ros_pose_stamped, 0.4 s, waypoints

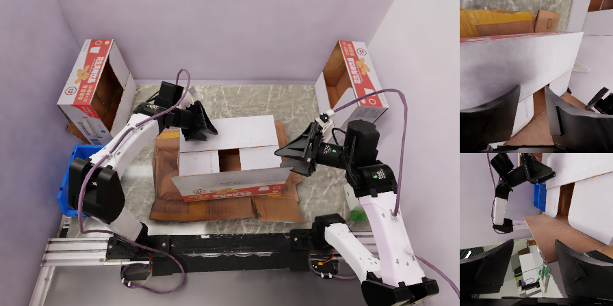R 153 -136 327, 45 85 -29, 6 -36 -93, 83. L 317 65 206, 32 -65 -69, -2 -73 68, 50. Camera -191 45 943, 50 -6 -86, -5 -100 4
right_pose: {position: {x: 0.1529, y: -0.1362, z: 0.3272}, orientation: {x: -0.797, y: 0.105, z: -0.206, w: 0.558}}
right_gripper: {position: 0.0831}
left_pose: {position: {x: 0.3172, y: 0.0652, z: 0.2061}, orientation: {x: 0.917, y: 0.051, z: 0.155, w: 0.365}}
left_gripper: {position: 0.0498}

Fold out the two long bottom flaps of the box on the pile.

right_pose: {position: {x: 0.1428, y: -0.1385, z: 0.3262}, orientation: {x: -0.800, y: 0.116, z: -0.207, w: 0.550}}
left_pose: {position: {x: 0.3131, y: 0.0701, z: 0.1945}, orientation: {x: 0.926, y: 0.057, z: 0.136, w: 0.348}}
left_gripper: {position: 0.0497}
